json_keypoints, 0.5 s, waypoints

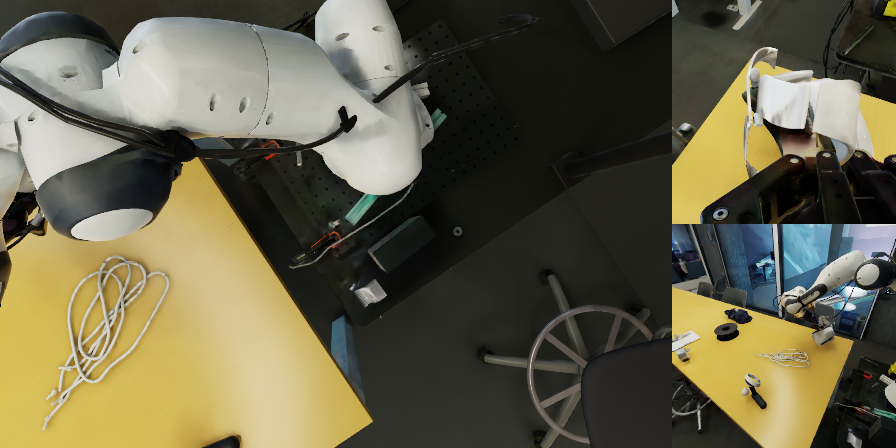R 504 -207 175, -72 -35 -60, -44 90 -1, 5. Camera 129 131 997, -1 -2 -100, -85 53 0
{"arm": {"points": [590.2, -164.4, 246.5, 509.4, -217.9, 174.7, 498.6, -195.6, 174.5]}}

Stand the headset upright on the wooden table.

{"arm": {"points": [569.4, -182.7, 205.1, 488.1, -236.0, 134.1, 478.9, -218.3, 134.1]}}
